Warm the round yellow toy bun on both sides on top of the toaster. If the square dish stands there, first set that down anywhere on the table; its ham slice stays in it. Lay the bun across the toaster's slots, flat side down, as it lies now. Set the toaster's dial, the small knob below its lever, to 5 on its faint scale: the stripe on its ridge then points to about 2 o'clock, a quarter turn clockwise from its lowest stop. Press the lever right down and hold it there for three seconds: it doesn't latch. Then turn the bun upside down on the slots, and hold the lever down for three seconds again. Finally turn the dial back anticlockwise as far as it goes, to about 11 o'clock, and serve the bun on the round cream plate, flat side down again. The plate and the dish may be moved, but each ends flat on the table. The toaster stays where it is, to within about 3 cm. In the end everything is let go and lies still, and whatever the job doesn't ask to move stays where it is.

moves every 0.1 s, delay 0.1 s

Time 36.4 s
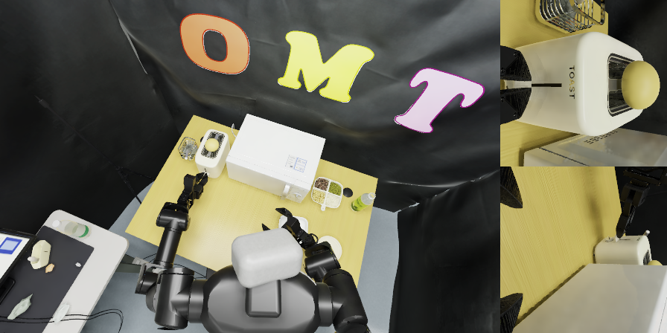C566 R526804320437550559568500573093e591757201 L446817379526549583595500470006e421761243

L502506498
L501505498
L501505498
L501505497
L501505497
L501504497
L501504497
L501504498
L501504498
L501504498
L501504497
L501504497
L501504497
L501504497
L501504498
L501504498
L501504497
L501504497
L501504497
L501504497
L501504497
L501504497
L501504497
L501504497
L501504497
L501504497
L501504497
L501504497
L501504497
L501504497
L501504497
L501504497
L501504497
L501504497
L501504497
L501504497
L501504497
L501504497
L501488497
L501472497
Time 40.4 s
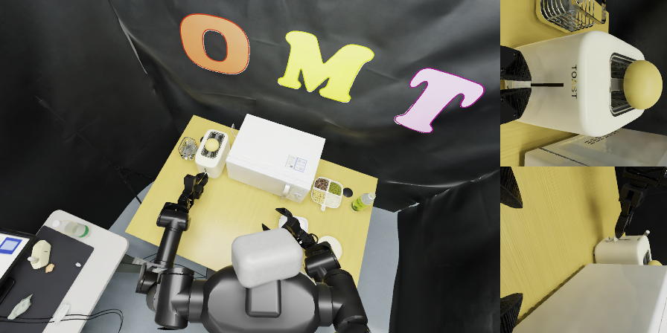C566 R526804320437550559568500573093e591757201 L447817378526550582595499470006e421761243

L498459500502500500505
L497453504506500499505
L497457502509500498527
L496460501511500498525
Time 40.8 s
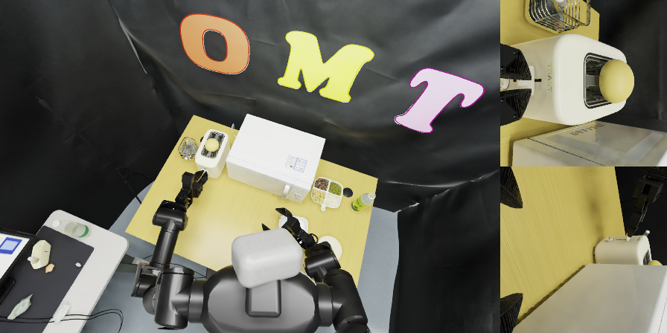C566 R526804320437550559568500573093e591757201 L447805378527547584595499469012e419760240

L498464504512500497540
L500465508513500496530
L504473520512499496539
L507483529511499497527
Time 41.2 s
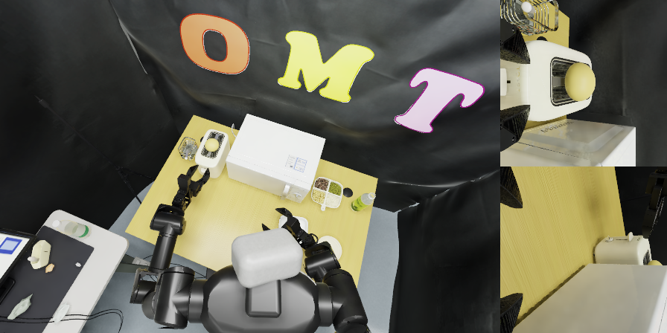C566 R526804320437550559568500573093e591757201 L447793380529533590595500469053e419760237

L508487526508500497517
L507491522506500498524
L505491522506500499519
L506492521505500499515
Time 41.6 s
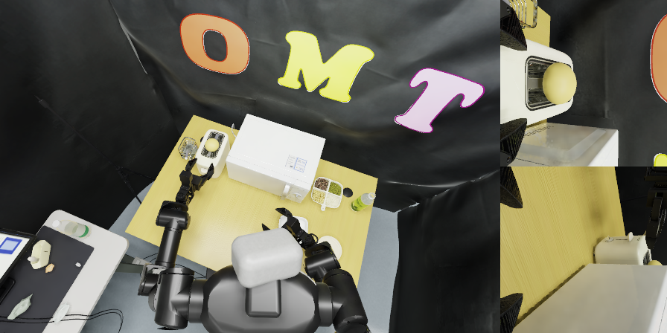C566 R526804320437550559568500573093e591757201 L450790389529523593595500470082e424762243

L504493517504500499507
L503492514504500499500
L502492512503500499500
L502492510503500499500
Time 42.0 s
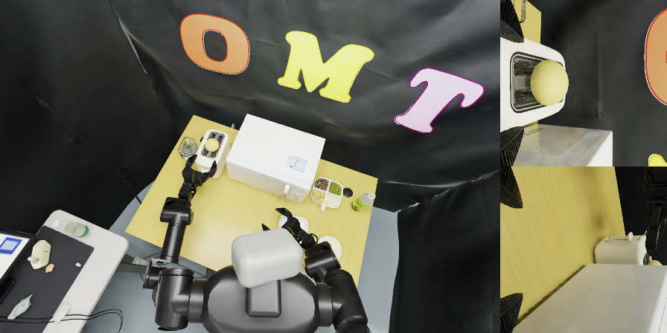C566 R526804320437550559568500573093e591757201 L452791394530520593595500470093e427762248

L501492510503500499500
L501493509503500499500
L501492509503500499500
L501492508
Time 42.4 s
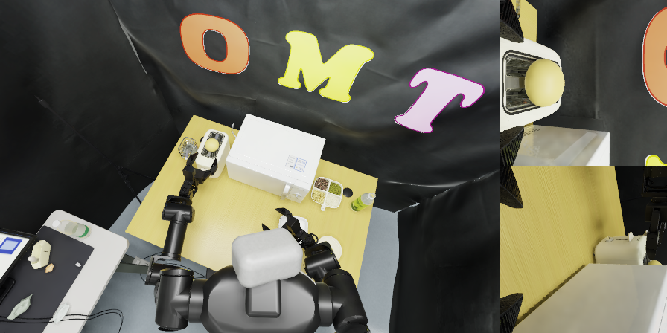C566 R526804320437550559568500573093e591757201 L453790397530518594595499469093e428762251

L500492506
L500492504
L499492502
L499492502
